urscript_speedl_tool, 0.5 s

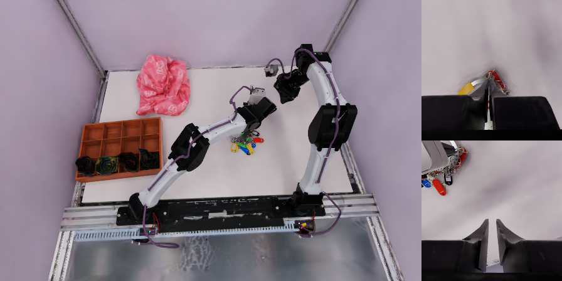R 305 800 619, -38 91 17, 43 1 90, 16. L 171 894 593, 9 64 76, 99 5 -15, 2. Camera 947, 0 89 47, 100 0 0

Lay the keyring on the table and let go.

speedl(in_tool([-0.001, 0.000, 0.003, 0.00, 0.00, -0.01]), a=5) # right
rq_move(210) # right
speedl(in_tool([-0.003, -0.007, 0.008, 0.03, -0.08, -0.01]), a=5) # left
rq_move(255) # left
